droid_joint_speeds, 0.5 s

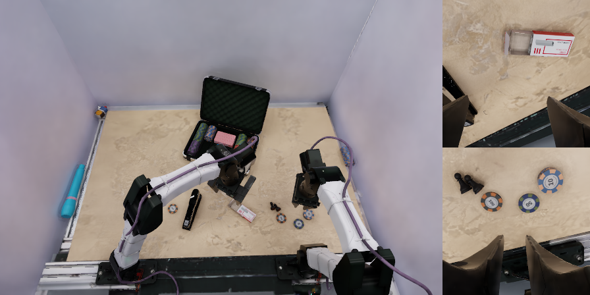R joints 3 65 54 -66 4 20, 186 -295 126, 21 -7 -97, -30 -96 1, 24. L joints -55 119 108 -67 1 -21, 230 -47 119, 10 -18 -98, -57 -82 9, 84. Camera -147 -5 1000, 55 -2 -83, -3 -100 1

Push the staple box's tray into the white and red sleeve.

[0.00, 0.00, 0.00, 0.00, 0.00, 0.00, 0.71, -0.01, 0.14, -0.03, 0.18, 0.04, 0.06, 0.02]
